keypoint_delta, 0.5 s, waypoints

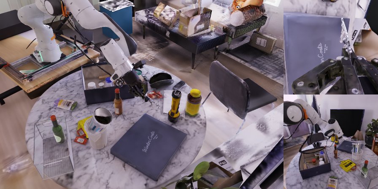R 26 775 869, 57 74 -35, 65 -67 -36, 6. Camera 972, 0 65 76, 100 0 0

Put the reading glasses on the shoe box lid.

R492542456500493489491501491
